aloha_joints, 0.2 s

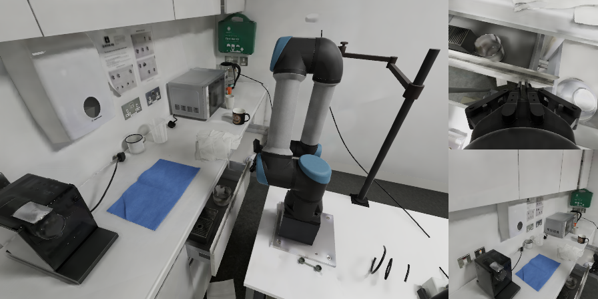R joints -266 -63 153 -175 -63 -102, 266 -257 -68, 45 11 -89, 25 -97 1, 10. Camera 112 657 707, 27 -77 -58, -94 -33 0
[-4.641, -1.101, 2.667, -3.055, -1.091, -1.775, 0.12]

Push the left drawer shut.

[-4.606, -1.052, 2.645, -3.091, -1.028, -1.730, 0.12]
